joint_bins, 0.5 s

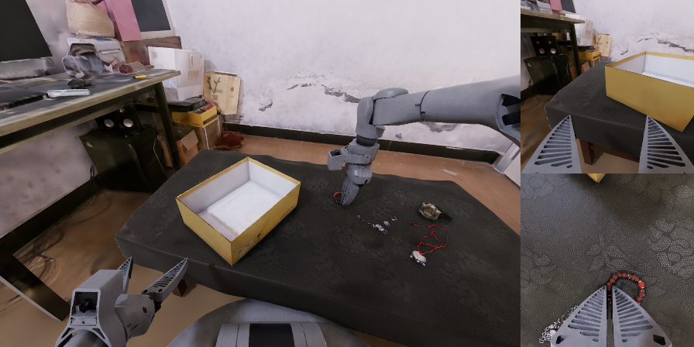R joints 51 -37 -123 -66 29 -24 68, 601 -286 15, 0 0 -100, 100 -4 0, 6. L joints 127 -17 -7 -162 6 17 -19, 323 265 74, 91 1 -41, 0 -100 -2, 119. Base. Camera 42 24 538, 81 0 -58, 0 -100 0

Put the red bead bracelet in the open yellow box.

130 128 128 129 128 128 131 0 128 128 128 128 128 128 128 253 128 128 128
